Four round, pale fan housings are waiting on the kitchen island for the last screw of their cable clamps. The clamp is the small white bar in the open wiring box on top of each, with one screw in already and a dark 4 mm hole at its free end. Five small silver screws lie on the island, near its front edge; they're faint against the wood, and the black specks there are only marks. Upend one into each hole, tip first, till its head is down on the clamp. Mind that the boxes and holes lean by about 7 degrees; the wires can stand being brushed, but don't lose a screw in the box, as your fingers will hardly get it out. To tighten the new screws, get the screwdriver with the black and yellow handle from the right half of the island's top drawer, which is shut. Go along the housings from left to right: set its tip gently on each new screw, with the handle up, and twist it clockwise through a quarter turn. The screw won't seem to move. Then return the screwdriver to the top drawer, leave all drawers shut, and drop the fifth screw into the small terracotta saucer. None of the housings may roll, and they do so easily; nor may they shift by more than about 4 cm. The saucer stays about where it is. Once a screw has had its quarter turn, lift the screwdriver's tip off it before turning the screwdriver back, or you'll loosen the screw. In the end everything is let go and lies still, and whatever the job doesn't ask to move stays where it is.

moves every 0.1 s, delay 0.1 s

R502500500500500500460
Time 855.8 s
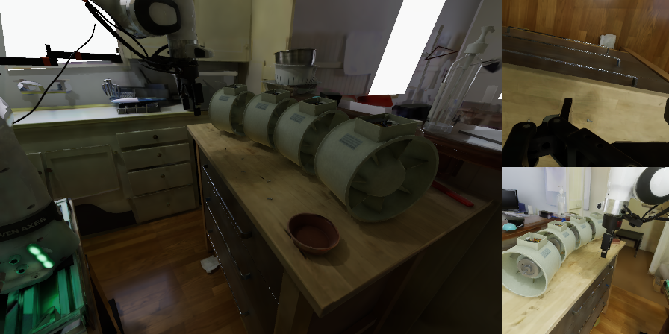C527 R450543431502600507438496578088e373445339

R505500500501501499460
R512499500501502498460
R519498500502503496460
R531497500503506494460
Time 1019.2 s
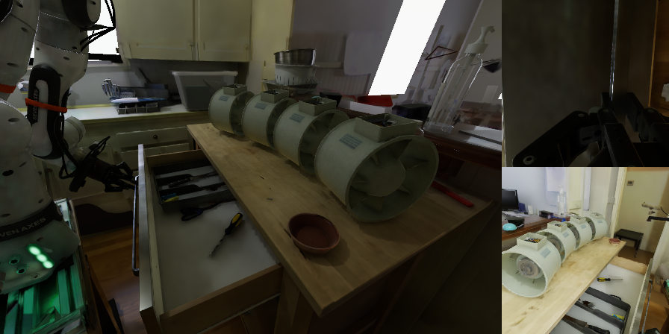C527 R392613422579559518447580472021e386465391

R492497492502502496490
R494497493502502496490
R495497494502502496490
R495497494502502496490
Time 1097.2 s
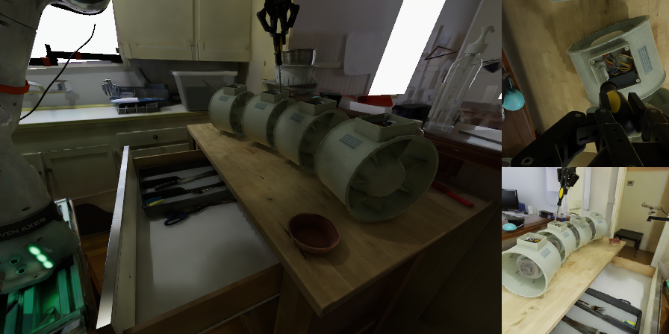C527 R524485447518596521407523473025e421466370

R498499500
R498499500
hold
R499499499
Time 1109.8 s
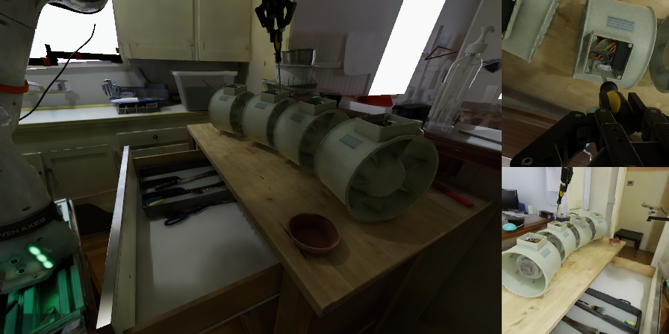C527 R521483448517596521420501560025e421466370

R496501497e497497498
R496501497e497497498
R497500497
R498500498
Re497496498
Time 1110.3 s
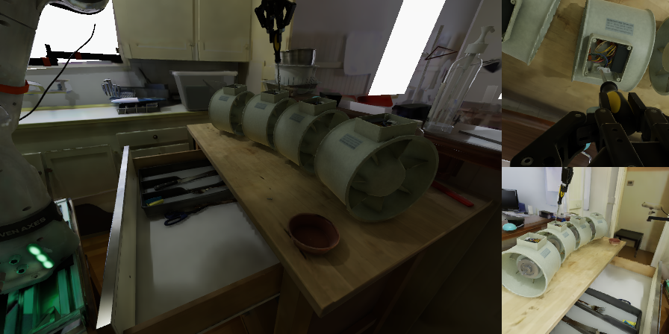C527 R520483448516597520420500559025e421466370

Re497496498
Re497496498
Re497496498
R501501501e498498499
R503502502e500500500
R504502503e501501501
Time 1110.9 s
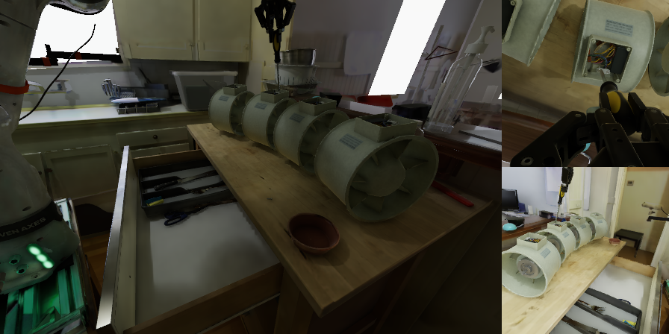C527 R520483447515597520420500559025e421466370

R503502502e501501500
R502501502e499499499
Re498497498
Re497497498
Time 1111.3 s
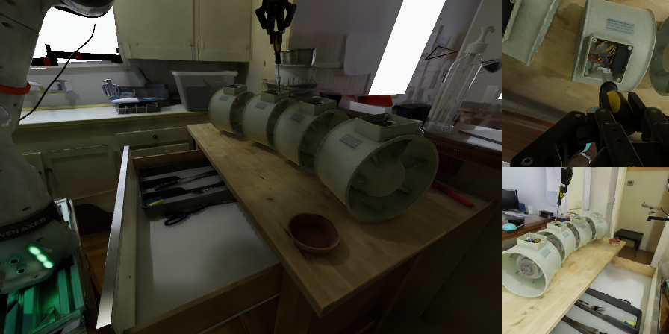C527 R521484448515597520420500559025e422467371

Re497496498
Re496496497
Re496496497
Re496496497
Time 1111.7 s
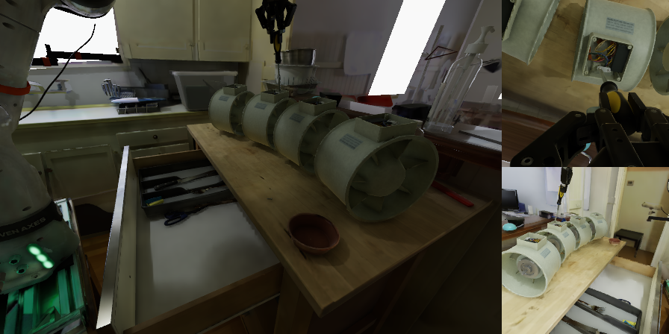C527 R521484448515597520420500559025e422467371

Re496496497
R501500498e496496497
R501500498e496496497
R502501499e497497498
R502504499e500499499
R502505500e501501500
R501505500e500500500
R501503500
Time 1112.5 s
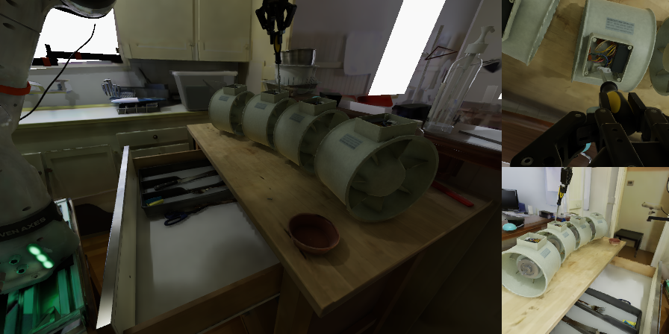C527 R521484448515597520420500560025e422468371

R501502501e500500500
R501502500
R501502500
R501502500
R501502500
R501502500
hold
R499502499
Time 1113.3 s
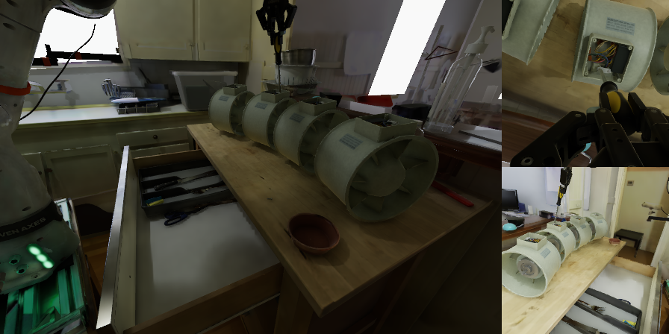C527 R522485449516597520420500560025e422468371

R498501498
R497501498e500500500
R498501498
R498501498
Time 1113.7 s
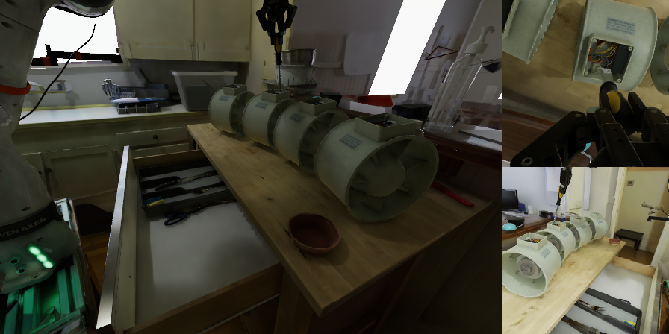C527 R522485449516597521420501560025e422467371

hold
Re502503502
Re503504503
Re503504503
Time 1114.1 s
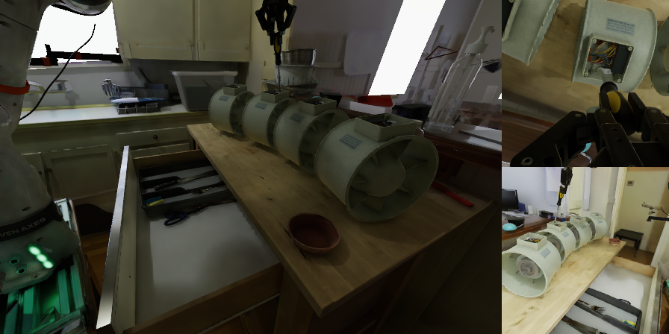C527 R521485448516597520420500560025e421466371

Re504504503
R501501501500503501490e503504503
R500501501502510503490e503504503
R500501502503520505490e502503502
R499501502505528506490e501502502
R499500503505532507490e500501501
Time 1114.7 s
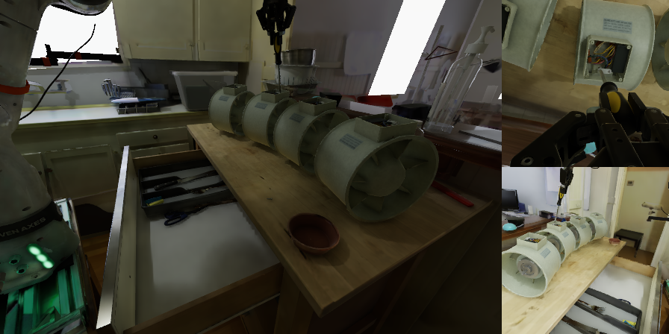C527 R521485448515597520427497568025e421466371

R498501503505531507490e500500501
R498501503504524505490e500500501
R498500503503515503490e500500501
R499497503502508501490
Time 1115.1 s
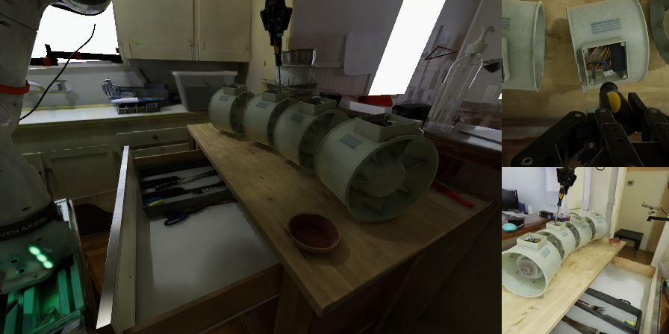C527 R521486448515597520449490586025e421466371

R499493503502504500490
R499491503502503499490
R499490503
R499490503
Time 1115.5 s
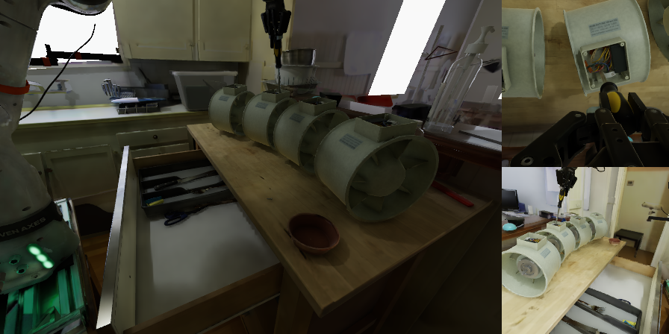C527 R521487448514597519453489588025e421466371

R499491503
R499493503
R500497503
R500500503
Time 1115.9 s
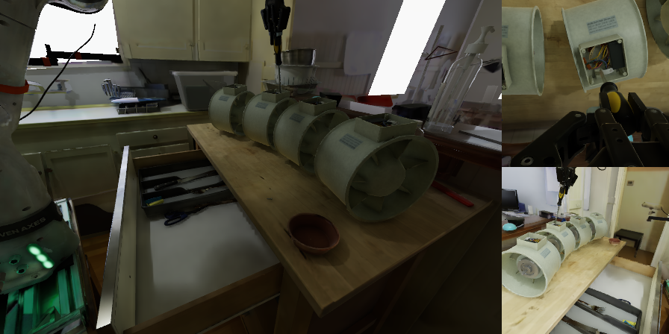C527 R520485448515597521455488588025e421466370

R501501502
R501501502
R501501501
R502501501
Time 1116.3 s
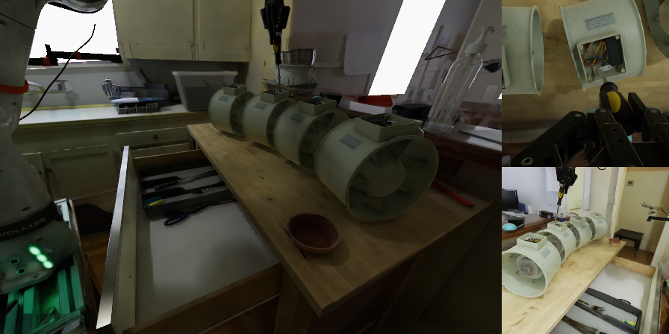C527 R520484449515597521455488588025e421466370

R502501501
R502501501
R502501501
R502501501
R502501501
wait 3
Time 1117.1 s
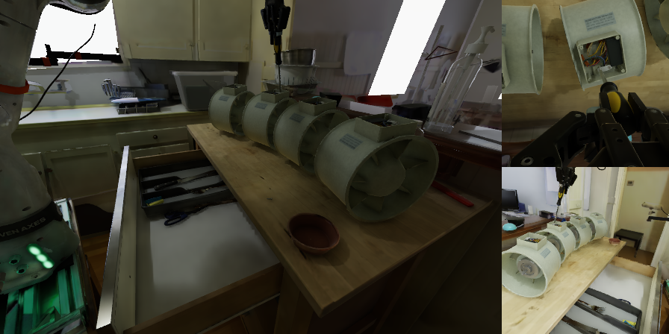C527 R521485449516597521454488588025e421466370

hold
hold
R499501499
R498501499
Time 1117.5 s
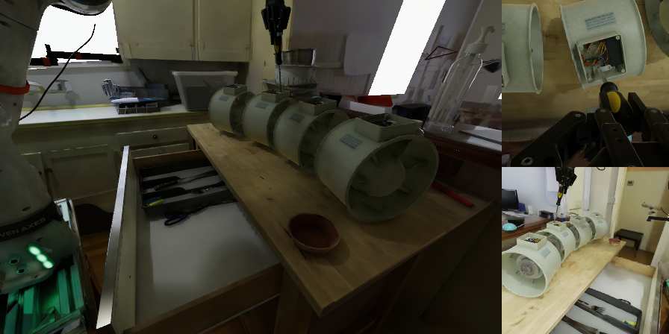C527 R521485449516596521454488588025e421466371

R498500499500502501490e500500500
R498500500501510503490e500500500
R499500501503519505490e500500500
R499500502505528506490e500500501
R499500502505531507490e499500500
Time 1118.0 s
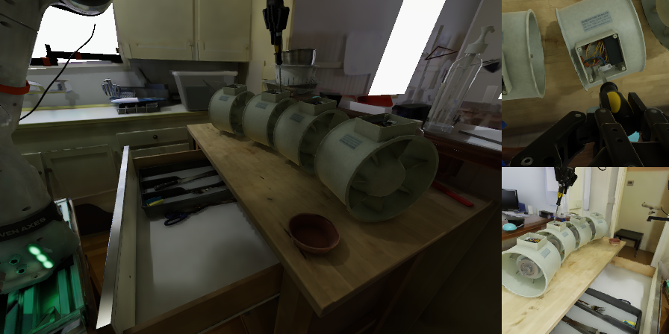C527 R521485450516596521466485593025e421467371

R498500503505530507490e499499500
R499501502504523505490e499499500
R499501502503514503490e499499500
R499501501501507502490
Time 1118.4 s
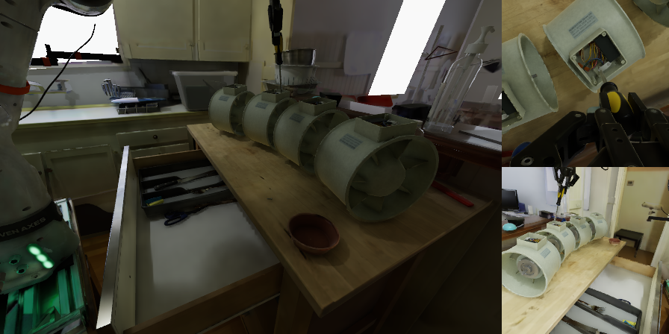C527 R521484450516596521494479598025e421467371

R499501501501504501490
hold
hold
hold
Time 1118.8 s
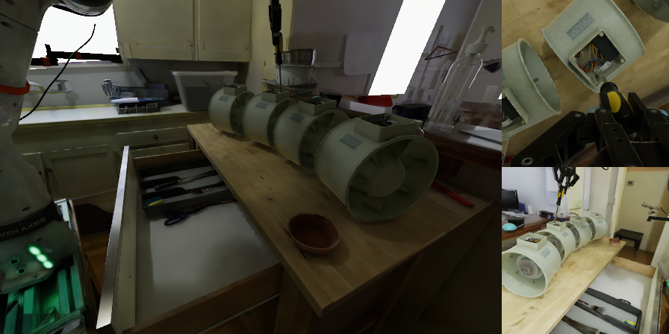C527 R521484450516596522498478598025e421467371

hold
R499500501
R500499501
R499496500
R499493500
R496488497
R493482495501499499490
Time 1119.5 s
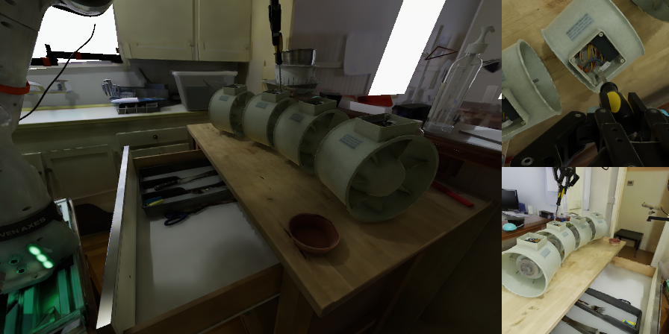C527 R521484450516596522499478598025e421467371

R489476489500498498490
R485471483499497498490
R482466475498493496490
R481465468495489495490
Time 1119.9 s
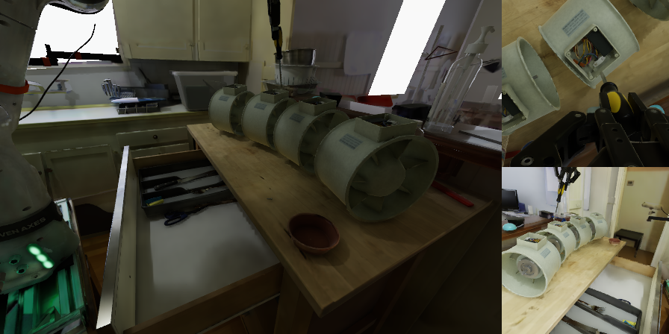C527 R520479449518596523498477597025e420465370

R483467461493484493490
R486469458491480492490
R490473457490477491490
R492476458490476491490
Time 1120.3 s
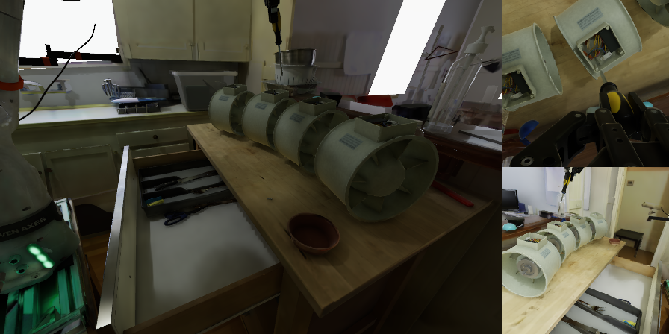C527 R517469442522595522483482597025e416461366

R493480460490475491490
R494482463490475491490
R495485467491474491490
R496486470492474490490
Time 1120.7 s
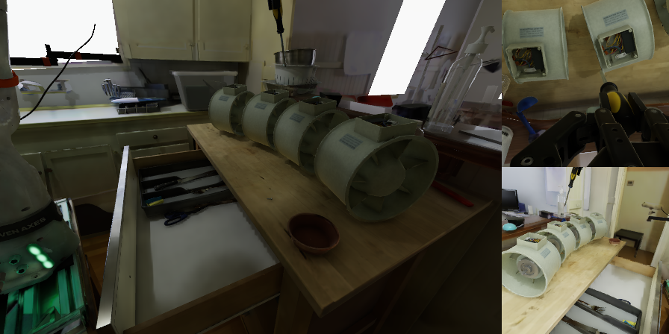C527 R516463433526595519460492591025e412457362

R498488473493474490490
R499489475493474490490
R499491477493473491490
R499492479493473491490
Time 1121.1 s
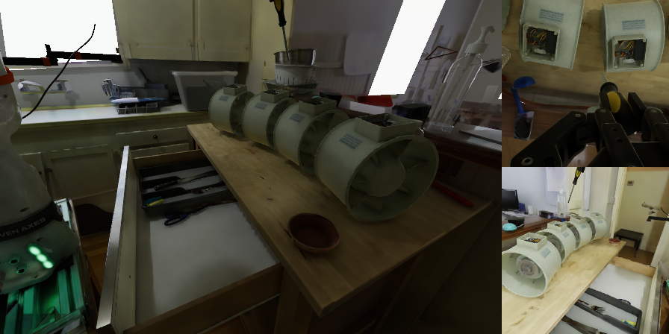C527 R517460426529594520438502579025e408454358

R500494482494472492490
R501495484494472492490
R501496485495472493490
R502496486495472493490
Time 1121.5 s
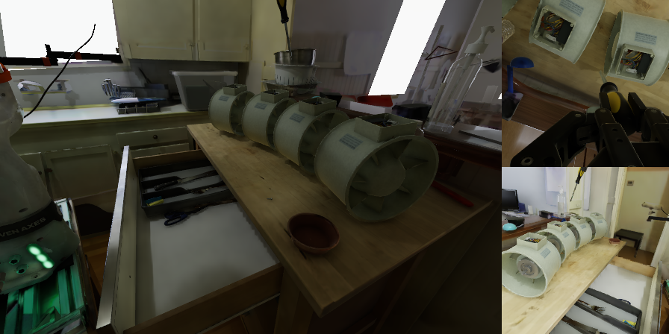C527 R518459422531593521421513560025e406452355

R503497487495472494490
R504498487495472494490
R505499487494472494490
R506500488494472494490
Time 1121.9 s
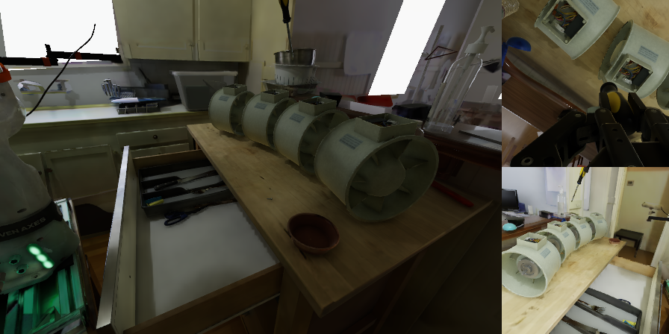C527 R520459418530593523409520537025e406452354

R508501488494472494490
R509503489493472495490
R510504489493472495490
R511505489493472495490
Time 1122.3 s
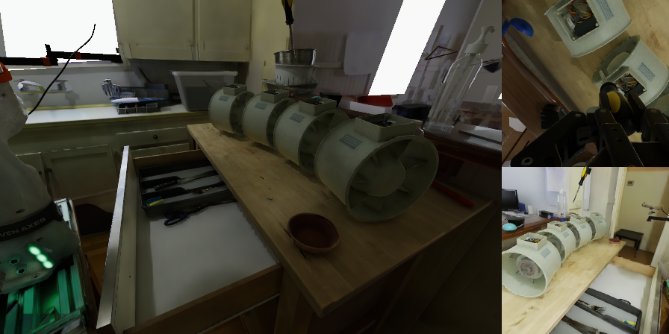C527 R523461415529593524404527511025e407452353

R512504488492471496490
R513503488492471496490
R515503488492471496490
R517503488492472495490
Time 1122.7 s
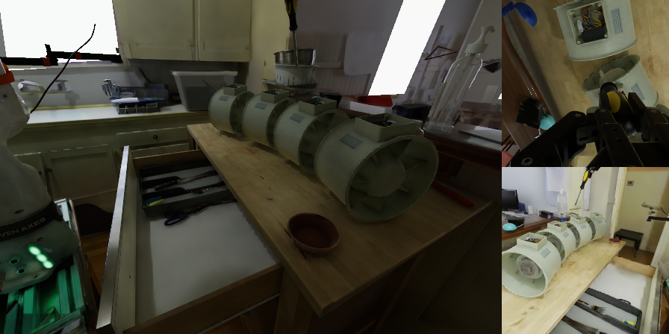C527 R526464411526594522406530483025e410454353

R518504488492472495490
R518504487492472495490
R518504486492473495490
R519505485491473495490
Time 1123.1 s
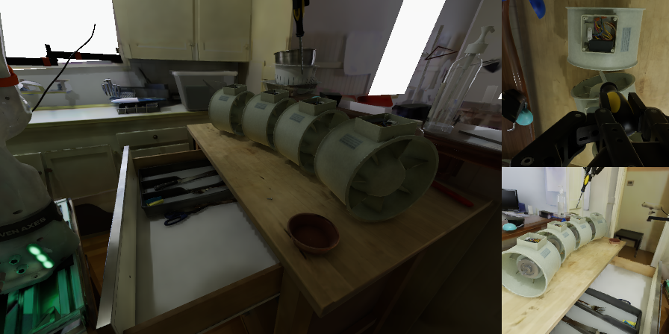C527 R531468407525595521416532457025e414456354

R520505484491473494490
R521506483490474494490
R522507483491475494490
R522507484491477494490
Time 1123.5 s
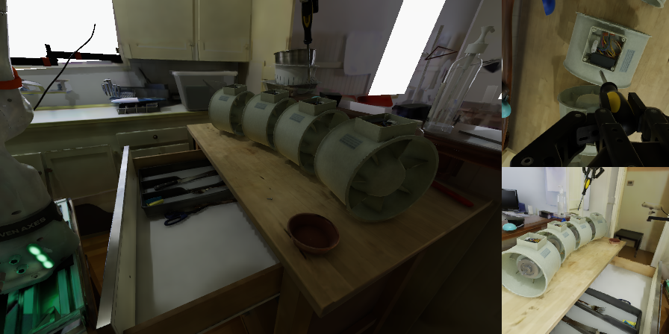C527 R536471404525595519429531437025e418458354

R523509487493480495490
R523509491494484496490
R519504495497489496490
R517503498498492497490
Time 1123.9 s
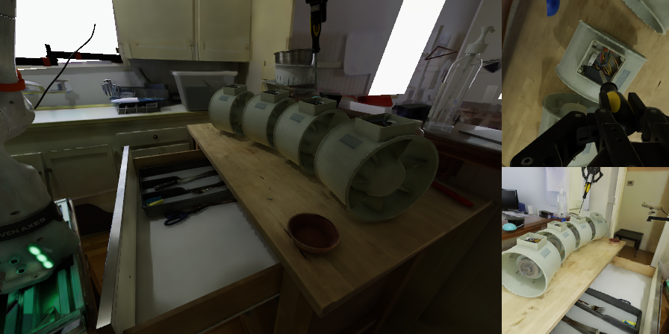C527 R542477400524596516444527422025e423461354

R515502500499494497490
R515501500499496498490
R513500499500497498490
R512500499500497498490e513511501
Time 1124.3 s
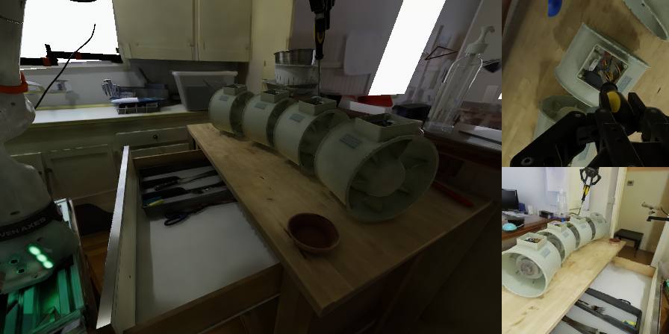C527 R545480401524596515447526420025e426464355

R510500498500497498490
R510499499500497498490
R509497498500497498490
R509497498500497498490
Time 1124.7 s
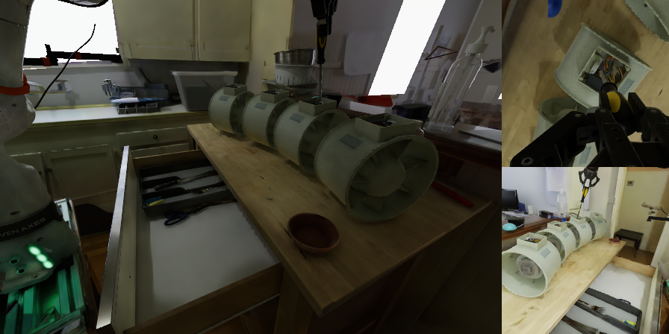C527 R546483401523596515447525419025e427465356

R508497498500497498490
R507496497500497498490
R506495497500497498490
R506493497500497498490
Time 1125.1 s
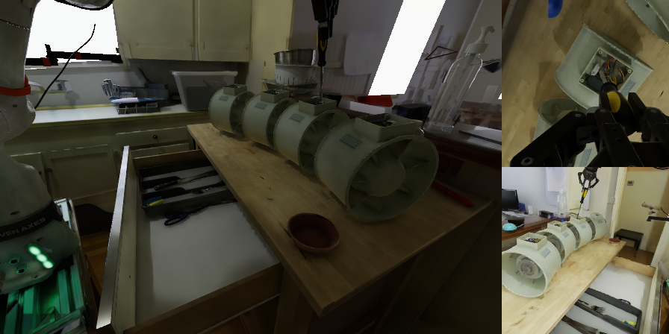C527 R547484402523596515447525419025e428466356

R505492497500498498490
R505492497500498498490
R504493496
R502494496
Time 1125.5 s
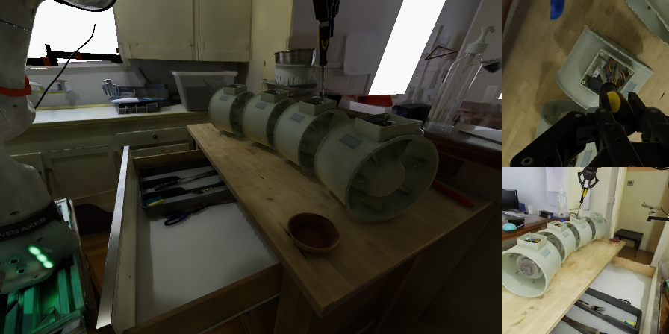C527 R548483402524596515447526419025e429467356

R501497497
R499499498
hold
hold
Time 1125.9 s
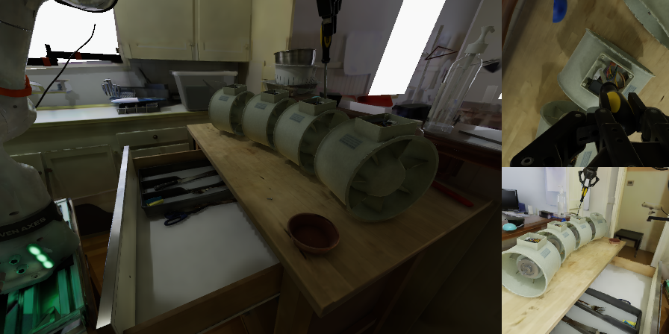C527 R549482400525596516449527418025e430467356

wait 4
R500502501e500501500
R502506501e501501500
R503508501e501501500
R503507501e501500500
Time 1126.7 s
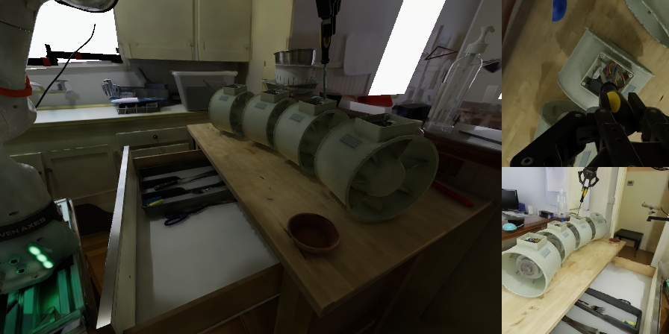C527 R549483401524596515449526418025e430468356

R503505500
R502503500
R502501500
R502501500
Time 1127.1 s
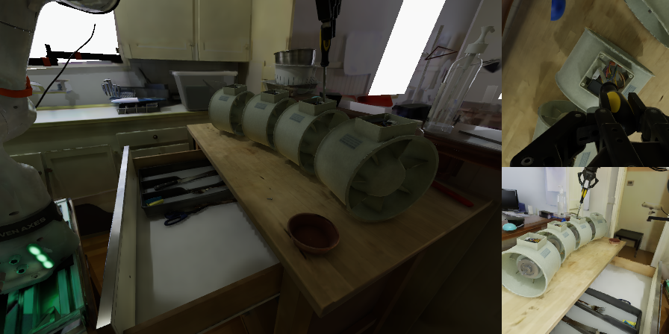C527 R549484401523596515449525418025e430468356

hold
hold
hold
hold
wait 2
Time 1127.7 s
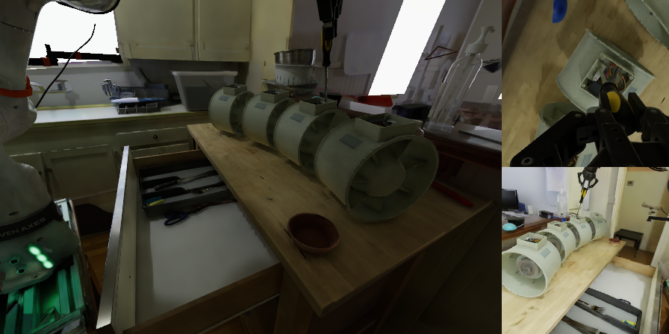C527 R550484401525596515449526418025e430468356

R497500499
R497500499
R497500499
R498500500
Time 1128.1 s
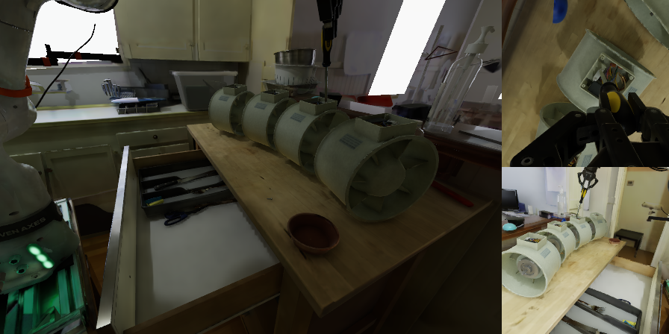C527 R550484401525596515449526418025e430468356

hold
hold
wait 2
R499501500501503501490e502502500
R499501500503510502490e501501500
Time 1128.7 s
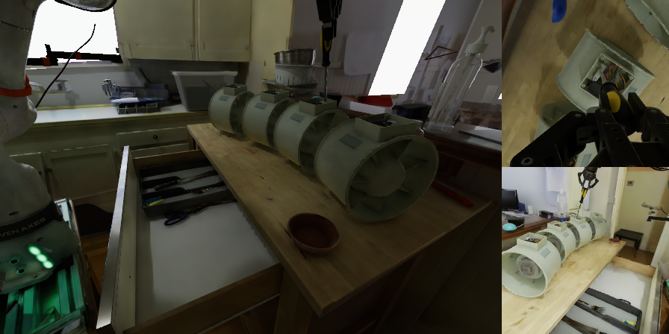C527 R550484401524596515449526418025e430467355

R499501499505520504490e501501500
R498501499507528505490e501501500
R498501499507532506490e501501500
R498501499507531506490e500500500
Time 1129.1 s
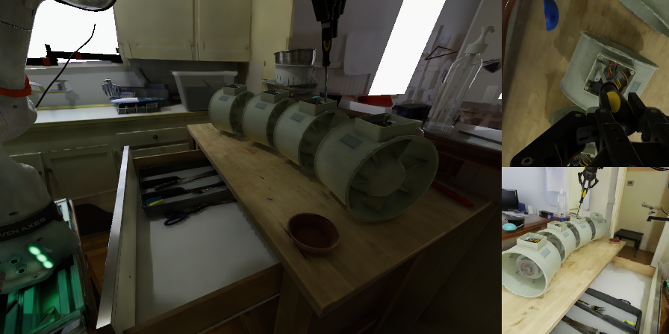C527 R550484401524596515433528432025e430467355

R498501498505524505490e500501501
R498501498503514503490e500501501
R498501498501507502490
R498501498500504501490
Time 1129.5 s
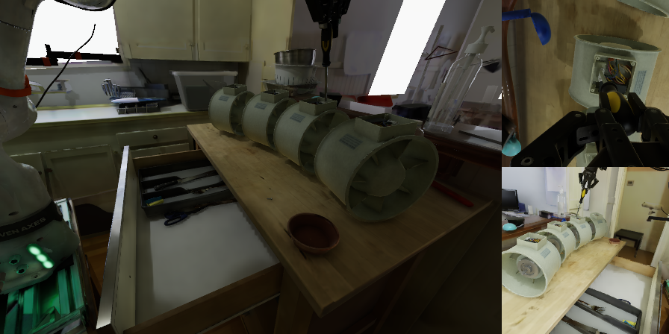C527 R549484401524596515418528450025e430467355

R498501498
R498501499
hold
hold
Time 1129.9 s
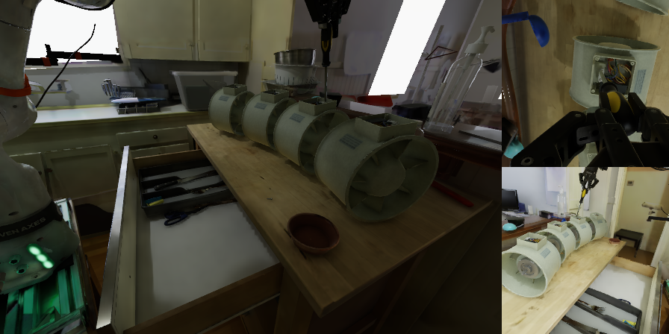C527 R549484400524596515417528452025e429467355

hold
hold
hold
hold
